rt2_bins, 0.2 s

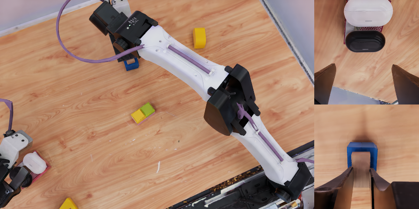R 517 -62 51, 49 -4 -87, -7 -100 0, 24. L 290 345 94, 9 -18 -98, -86 -51 1, 80. Camera 157 -6 755, 24 -10 -96, -39 -92 0

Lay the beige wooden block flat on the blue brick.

0 128 128 128 128 128 128 201 128 128 128 128 128 128 30
